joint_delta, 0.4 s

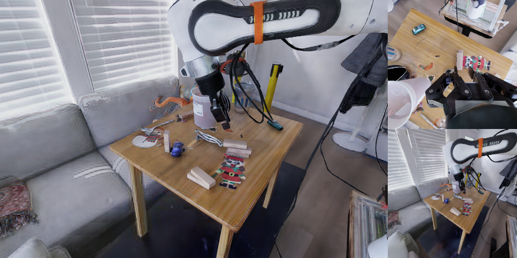R joints 2 23 12 -76 -11 75 -11, 559 76 117, -36 -19 -91, -43 90 -2, 38. Camera 339 587 433, 47 -71 -53, -83 -56 1

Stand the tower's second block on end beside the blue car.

R540714489785472312518507
